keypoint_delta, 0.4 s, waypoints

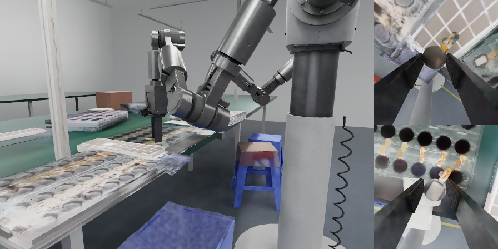R 30 190 1155, -38 92 9, 24 1 97, 38. L -103 190 789, -1 100 0, -32 0 95, 39. Camera 266, 0 18 98, 100 1 0

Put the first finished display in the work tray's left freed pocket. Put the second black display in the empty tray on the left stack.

R433504425521500464475500457 L498502424501501494501500504
